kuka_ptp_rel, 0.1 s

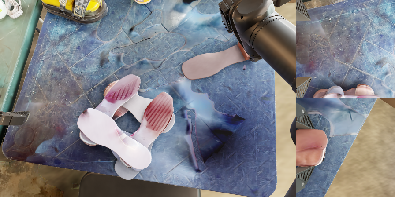R joints -69 -43 89 -59 -151 -5 -68, 561 -421 13, 9 -30 -95, -92 -39 3, 74. L joints -72 92 -76 -137 123 57 41, 315 267 150, 28 -12 -95, -42 -91 -1, 108. Camera 158 -195 703, 31 14 -94, 4 -99 -14

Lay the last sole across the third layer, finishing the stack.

R: PTP_REL {A1 -0.64, A2 -0.99, A3 -0.26, A4 -1.87, A5 0.02, A6 -0.33, A7 -1.27}
R: GRIP(32.8)
